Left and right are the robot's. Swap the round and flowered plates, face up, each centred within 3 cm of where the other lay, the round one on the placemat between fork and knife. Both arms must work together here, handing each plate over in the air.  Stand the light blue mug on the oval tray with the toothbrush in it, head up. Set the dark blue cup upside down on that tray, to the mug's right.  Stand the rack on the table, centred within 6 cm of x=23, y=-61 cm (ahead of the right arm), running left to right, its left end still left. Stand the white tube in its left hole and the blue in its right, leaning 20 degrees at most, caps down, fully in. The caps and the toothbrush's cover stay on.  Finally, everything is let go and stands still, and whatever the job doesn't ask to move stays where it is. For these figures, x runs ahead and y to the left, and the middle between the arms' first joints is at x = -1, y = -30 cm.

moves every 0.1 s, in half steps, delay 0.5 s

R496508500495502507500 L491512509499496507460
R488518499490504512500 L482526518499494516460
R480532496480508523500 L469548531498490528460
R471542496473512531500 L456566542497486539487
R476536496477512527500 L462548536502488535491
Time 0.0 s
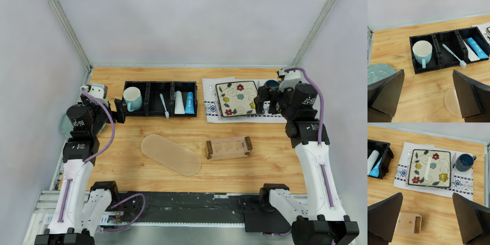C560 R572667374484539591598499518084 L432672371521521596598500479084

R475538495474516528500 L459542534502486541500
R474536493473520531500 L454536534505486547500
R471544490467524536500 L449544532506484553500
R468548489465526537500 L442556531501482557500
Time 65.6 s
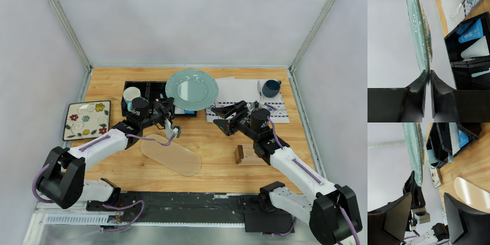C560 R527687368442530576519595476055 L487688383576530558476595482007

R479448539516500505500
R478456537513500505500
R484464530511500504500
R486468527508502503487
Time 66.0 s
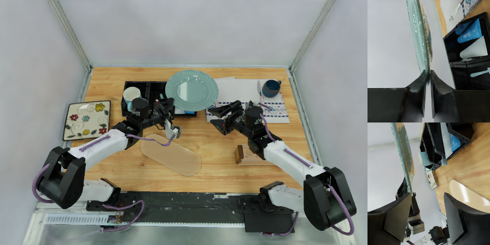C560 R523694374442534574520594473055 L487688383576530558476595481007

R486468525508502503487
R485466528508502503491
R485468528508502503500
R486470527508500503500
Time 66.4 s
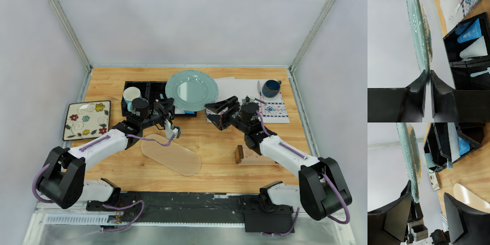C560 R521692377441531575520595475055 L487688383576530558476595481007

R491468522508500503500
R493468517508500503500
R495468513508500503500
R495468512508500503500
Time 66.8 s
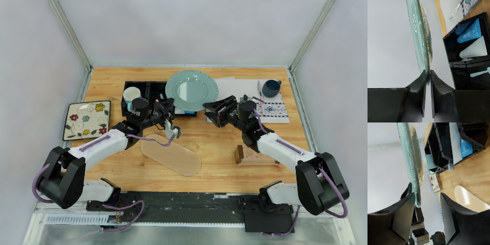C560 R519692379442531575520595476042 L487688383576531558476595481007

R497468513508500503500
R497470513508500503500
R496474511506500504460
R498486505504500503460
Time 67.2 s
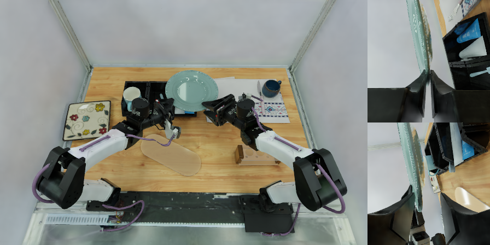C560 R518692380442531575520595476042 L487689383576531558476595481007

R501496502501500502472
R498492501503500501494
R498492501503498501493
R500494500503500501493
R498492501
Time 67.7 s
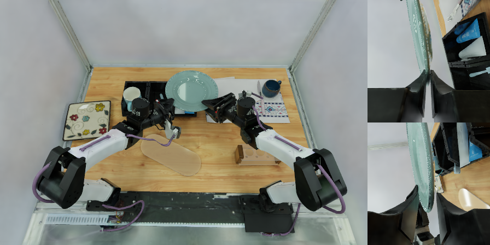C560 R518689382442529576518596477008 L486688383576531558476595481007

R500492500
R500494500
R500494500
R500494500
R498494501
R500494500
R500494500
R500494500
R498494501
R500494500
R500494500
R498494501
R500494500
R500494500
R500494500
R500494500
R500496500
R500496500
R500496500
R500496500
R500496500
R500496500
R500496500
hold
L500502500498500501534
L499502498498500501534
L499502498497500499530
R498494501 L494518496491498500500
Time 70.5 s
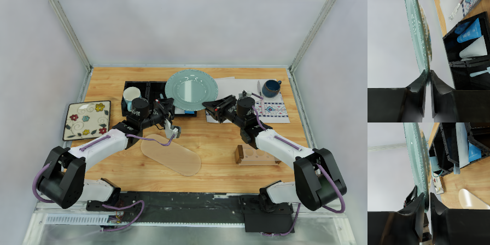C560 R518689382442529576518596478008 L486688383576530558476595481007

R498494501 L494520496491496500500
R498494501 L496520496492498502500
R498494501 L497518495492498502500
R498494501 L494518496492498502500
R498494501 L494518496492498502500
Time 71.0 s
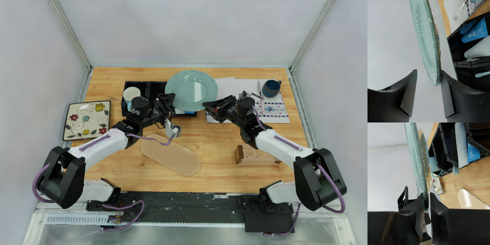C560 R518689382442529576519596478007 L487686384576528558476596485040

R498494501 L476514483492498502500
R498494501 L459512467492498502500
R498494501 L439508452489496501500
R500494500 L427510447487492500500
R523502511503506501494 L439522463476484496484
R546510517501514502494 L453542476464478495484
R571518527501522502494 L468558494455476495488
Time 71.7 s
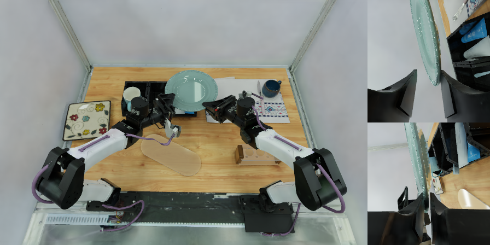C560 R518689382442529576519596477007 L485685382576528558477596484040

R592524533501528502494 L468564503454472496500
R598522536503532501494 L470550506458470496500
R569504526506522504494 L477532507470476497500
R566498525509522505494 L478520511473476495500
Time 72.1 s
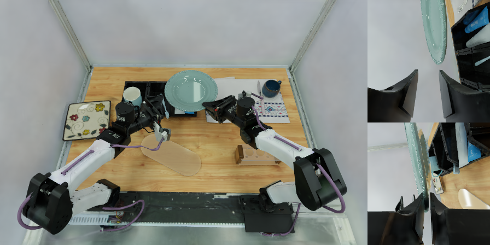C560 R518690382442529576518596477007 L476679376574524562483597483025

R570496528509522505494 L478520511475476495500
R583504533507526505494 L477520512472474494500
R571504527507524505494 L480518510476478496500
R571512527504524504494 L482520509474476497500
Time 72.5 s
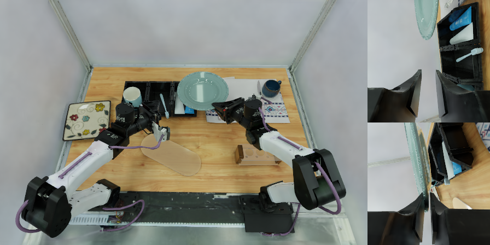C560 R532696387455534583517594471007 L472685376568533566489593464025

R574518528503524505494 L480524510471476496500
R586526534501528506494 L480528510469474495500
R574526528501524506494 L483528506474478497500
R573530526500524504494 L481528507472476498500
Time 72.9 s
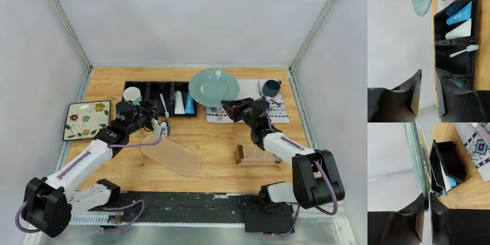C560 R542697391464531588513595472007 L469685377563536569498590456025

R573532526501524506494 L479528508471474496500
R579530530501526506494 L480526510471474494500
R573542526503524505494 L476528514467468492500
R562550521503522505494 L471532514462464490500
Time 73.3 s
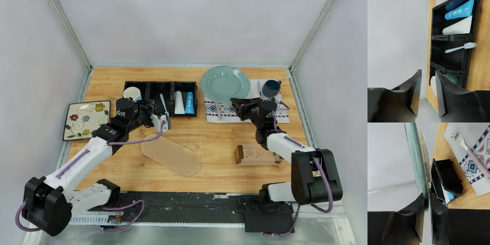C560 R553699395475530592510595471007 L467685378558540572506585448025

R539556512503514505494 L467532519459458489500
R526556507503510505494 L465534519458456487500
R518550505504506504494 L460536522458454487500
R513544505509506505494 L459540525457452485500
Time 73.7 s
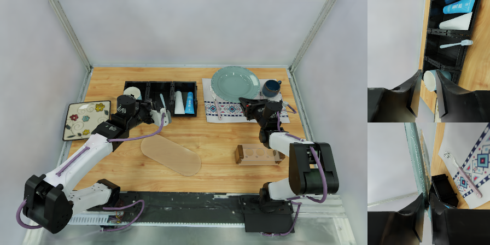C560 R563704398485531594506595469007 L465685379552544573516579441025

R513542505509504505494 L460540527457452485500
R513542503509506505494 L461540526459452485500
R512544501506504504494 L462540528460452486500
R513544500506506504494 L464540527462452485500
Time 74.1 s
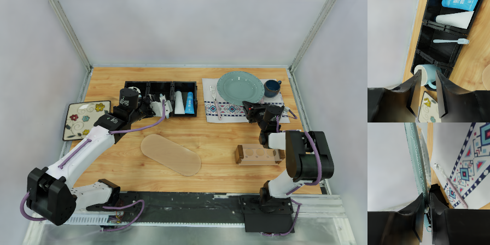C560 R566714399489534593505594466007 L463686382543552574532567434025

R513536500502504504494 L464540531462450485500
R513530498499504503494 L464542531463450485500
R513518498496504502494 L465542533463450485500
R513514500496504502494 L465544533463450485500
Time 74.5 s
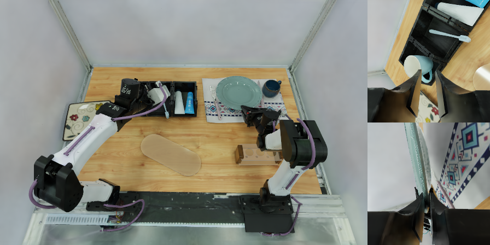C560 R567723400489534593505594466007 L458689387533560573552552433025

R513518500494504501494 L466544535463450485500
R512522501489504501494 L467544536465450484500
R512526501487504500494 L466546535465450484500
R512530501484504499494 L466546535465450484500
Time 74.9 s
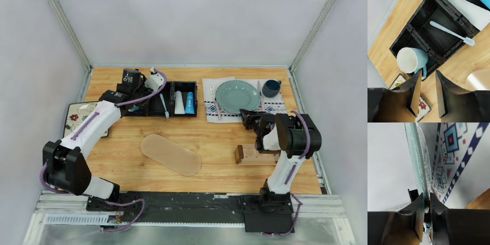C560 R567729400489536593504593464007 L455691394524568570571537440025

R513528503484504499494 L467544532464450486500
R513524503487504500494 L469544527465454488500
R511520504488504499494 L474542515470462493500
R511522499488504499494 L476540505472468494500
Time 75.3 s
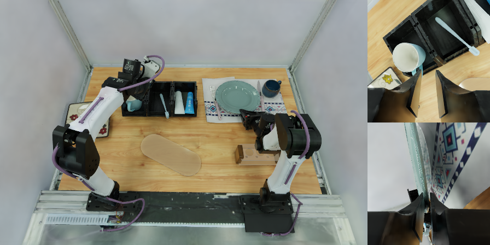C560 R567730399489538592504593463007 L452694402517574565586522454025

R512526496486504498494 L477538503475472495500
R512528496486504498494 L478534504476476496500
R511528495484504499494 L478534504479478497500
R511530495484504499494 L480534501479482499500
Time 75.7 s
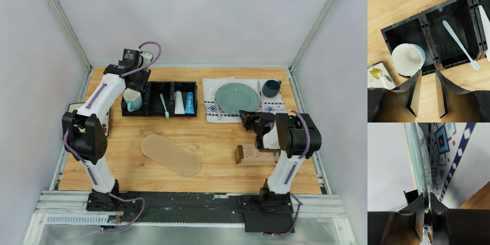C560 R567731400489541591504591459007 L449696409511580560595509471025

R512534492481504498494 L481536498479484499500
R511538490479504497494 L483532502479484499500
R511540490479504497494 L483532502479484499500
R512540488479504497494 L485532496482488500500
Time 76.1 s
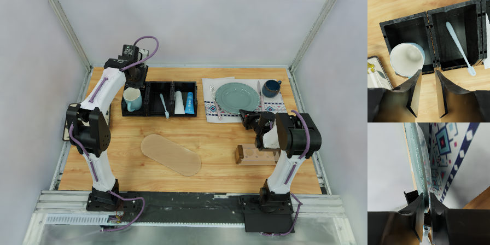C560 R567731401489541590504591459007 L447698412508583555598502483025

R510538484480504496494 L488532488484494503500
R509540482480504496494 L488530486487496504500
R511540481481504498494 L489528487487498504500
R514540482481504498494 L490528489487498504500
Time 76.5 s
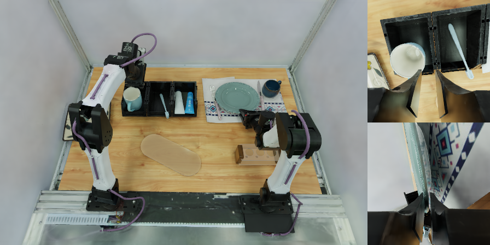C560 R567731402489542590504591458007 L446698414507585553599499489025

R512538483481504498494 L490526489489498505500
R509538482481504498494 L491520495491498504500
R509536482481502498494 L492506497
R507532483484502499494 L496500500
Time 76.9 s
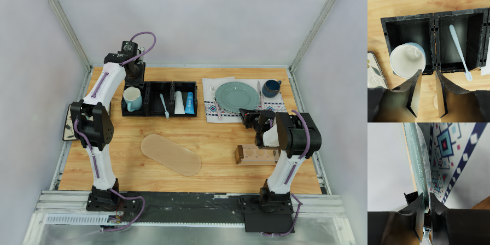C560 R567731402489542590504591458007 L446699414506585552600498491025

R506528486486502498494 L496496502
R506528486488502499494 L499496503
R505528484488502499494 L499496503
R505528484488502499494 L501496502
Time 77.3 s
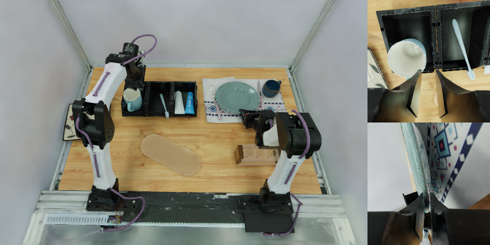C560 R567732402490544589505590456007 L445703412505588547600499492025

R506528486488502499494 L501496502
R506528486488502499494 L501496502
R505526487488502499494
R504526485488502499494
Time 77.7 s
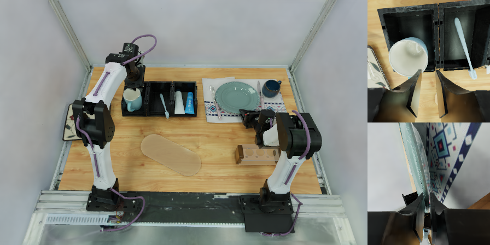C560 R567732402490545589505589455007 L445703412504589546600500492025

R505524487490502498494
R503522487490502498494
R503520487493502499494
R502520490493500499494
R502518490493500499494
R500516491493500499494
R500514491
R498512492
R498512492
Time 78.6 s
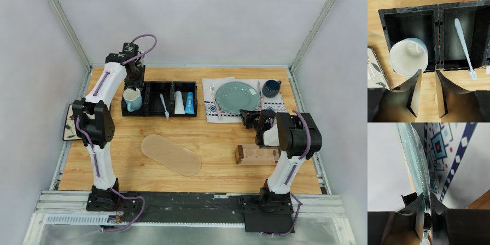C560 R568733401490546588504589454007 L445702413504588547600500492025

R498512492496500500518 L498518505
R499512494496500500518 L495536509
R498506496500500500515 L495554512
R493482512510496502500 L493570512
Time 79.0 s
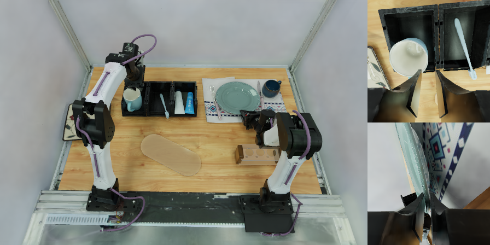C560 R568733401491547588504589454008 L445702413504588547600500492025

R494480492508496503500 L495570513
R496480469507496501500 L500564518
R496472451505496502500 L502562517
R498462445505496502500 L503562514
R494432465506494504500 L500550509
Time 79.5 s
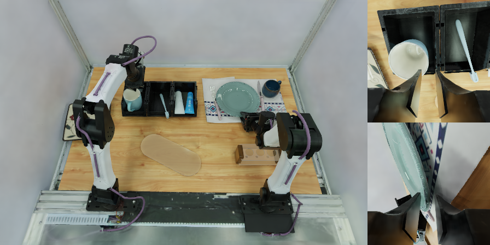C560 R569737399493552585504586448023 L444707413503588547600500493025

R491406482509494505500 L500538504
R487404506515494504500 L499528503
R489388532521486497500 L500524500
R493388553519478488500 L499526498
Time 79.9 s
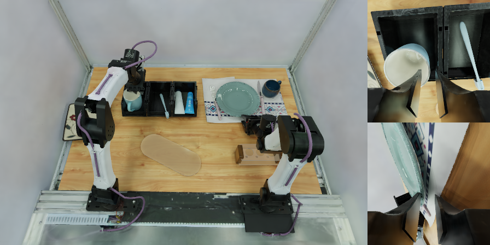C560 R570737391494554584505584447023 L444713415503588548600500493025

R496388578518468478500 L500524496
R496378600523460473500 L501518497
R496396600523454469500 L502510499500502500476
R495420594518450469500 L503500501502500499476
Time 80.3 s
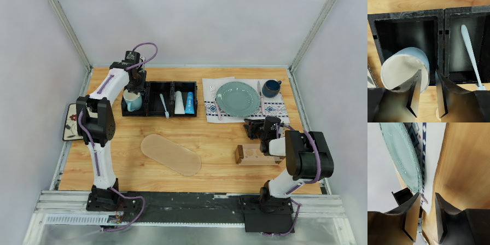C560 R571732385495559581506581441023 L444714416504587549600500493025

R498438586515448468500 L503498501502500499484
R500438585515446468500 L502496499500498500495
R503428588520444468500 L504480504500498500495
R507424590523444469500 L506464508502498499495
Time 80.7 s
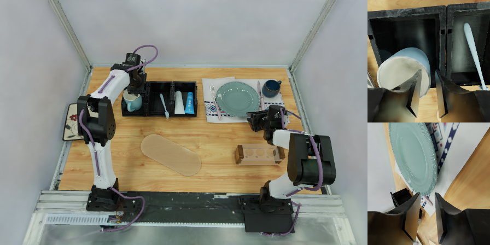C560 R574723394494561579524577441023 L444718416503588547600500493016

R508426589525444470500 L509442509
R511430586525442470500 L509418509
R509430581525444474500 L508392503
R509430578526446476500 L505376497
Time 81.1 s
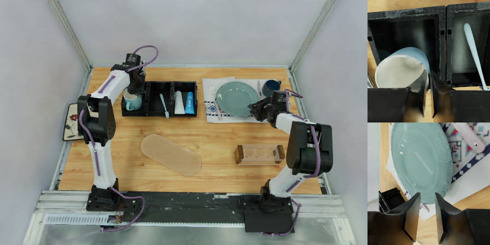C560 R578722404489568572552566445023 L444718416503588547600500492006

R505430569527454482500 L501388488
R504432567529454481500 L506394468500502500495
R507432568530454483500 L512400452498506501495
R505432569530458485500 L515410446498508501495
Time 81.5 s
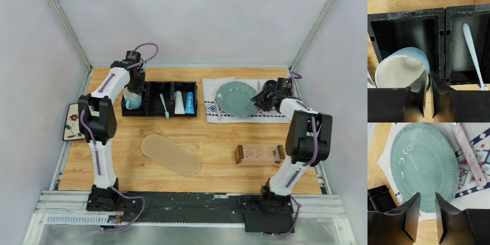C560 R582721411485571568570557456023 L444713417503589546600500492006

R508430570531458487500 L528422430503516501495
R509430567531458487500 L539428416508522498495
R509430569532458489500 L542430408513528498495
R509430567532458489500 L547430410516530497495
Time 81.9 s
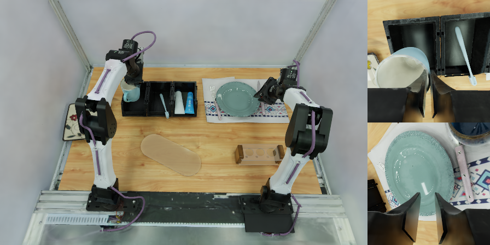C560 R585719415481574564583548470023 L444701416504589546600500492006

R507434564533458490500 L548434425521532497495
R507434564533458490500 L550448429521532497495
R501436557533464495500 L539456447519526497495
R501436557533466495500 L539458447519524497495
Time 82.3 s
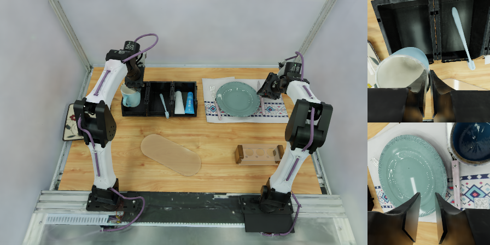C560 R589718419477575562590540484023 L447700404506592538599499486006

R503436556533464495500 L539456447518526496495
R506434562534462492500 L543458434518528496495
R502436559536466496500 L537456444516524497495
R502444555534466497500 L541456442518524496495
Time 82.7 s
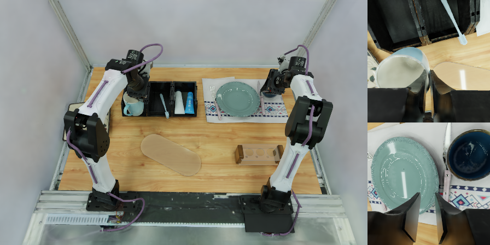C560 R593717422473576559594533499023 L454698390512592538596499472006

R502450553534466497500 L540460440518526496495
R505452560536464496500 L542470428513528496495
R501452557535470498500 L535466440513524496495
R494460552534476501500 L537468444513524496495
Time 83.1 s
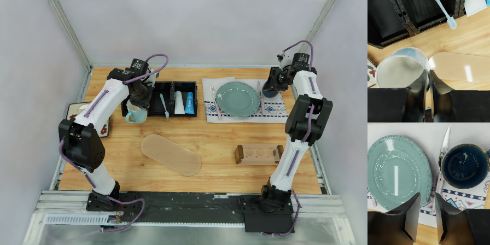C560 R597716424470577557595527514023 L459698379518591537592498460006

R489468550533482504500 L537474439513524496495
R485476550531486505500 L542482426512528496495
R485478550530488507500 L533478441513522496495
R485474552530490507500 L527496455513518494495
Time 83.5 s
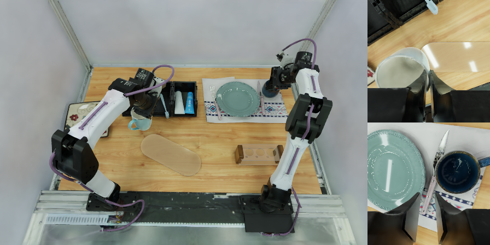C560 R600717426467577554594523524023 L464698369522591535587498450006

R485464556533492508500 L523518466513514494495
R485456556533492508500 L523530471513512494495
R485454554533492508500 L523534484513510494495
R485452554533492508500 L521524505516504492495
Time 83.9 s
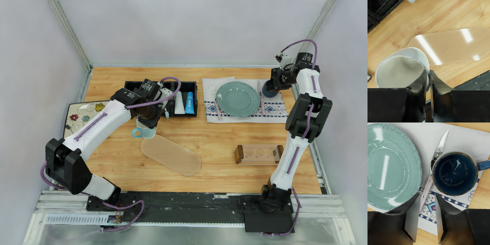C560 R600720425466578553593522529023 L469699358526591532580498440006

R485450554533492508500 L519518520517500489495
R487454551530494507500 L517512521517500489495
R488458544525494505500 L517496521518500491495
R493464535521496505500 L516492519516500492495
